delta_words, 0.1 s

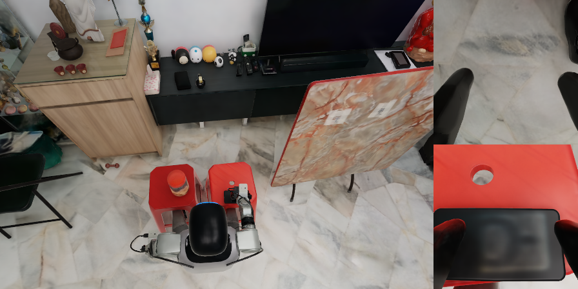R 131 1234 450, -4 74 67, 100 2 4, 73. L -361 1355 183, -23 95 20, 97 21 9, 73. Camera 1289, 0 84 54, 100 0 0

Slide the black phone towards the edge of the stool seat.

R left 6 down 6 away 12 tipnear 1 L right 0
